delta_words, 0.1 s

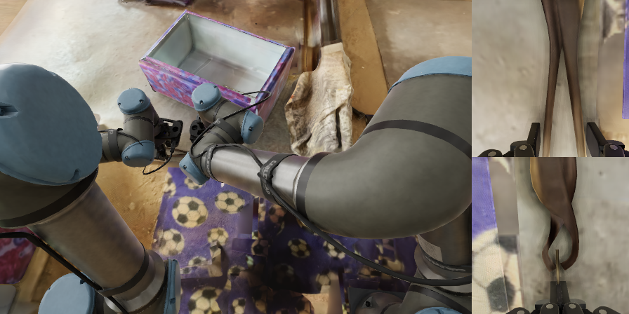R -55 785 406, 12 99 -2, 11 0 99, 2. L -286 792 427, 1 100 5, -12 5 -99, 46. Camera 806, -4 89 45, 100 4 0

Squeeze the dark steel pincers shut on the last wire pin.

R right 0 tipaway 0 close 2 L up 2 tipaway 0 open 14
